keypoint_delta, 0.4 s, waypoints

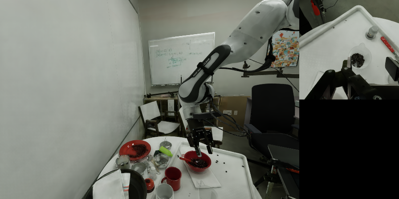R 226 387 472, 12 82 -56, -93 -11 -35, 56. Camera 647, -2 24 97, 100 7 0

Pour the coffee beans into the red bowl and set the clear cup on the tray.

R485560542509479471494489487
